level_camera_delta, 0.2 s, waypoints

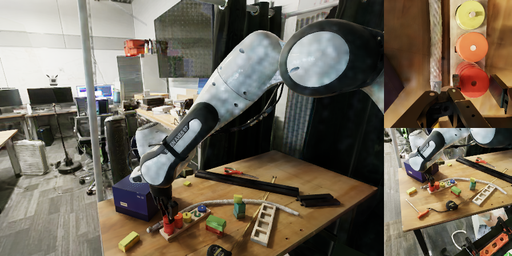R -100 479 593, 12 99 9, 64 0 -77, 35. Camera 551, -1 26 97, 100 3 0

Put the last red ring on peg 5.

R500504500499499499485
